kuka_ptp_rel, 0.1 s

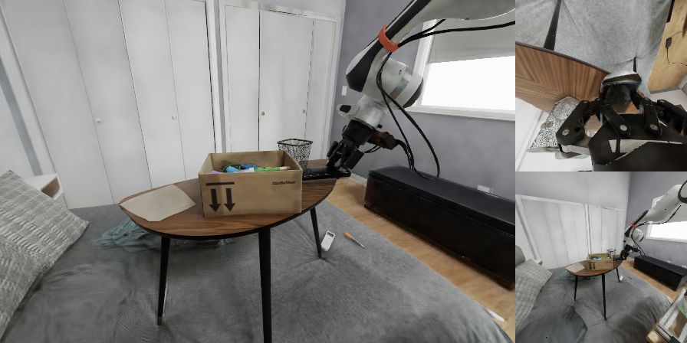R joints 0 13 -8 -124 43 134 -106, 587 8 29, 19 46 -87, -93 37 0, 58. Camera 121 552 261, 82 -48 -31, -52 -86 -3

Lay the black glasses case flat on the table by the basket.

PTP_REL {A1 -0.06, A2 0.27, A3 0.11, A4 -0.07, A5 0.25, A6 0.27, A7 -0.27}
GRIP(17.1)
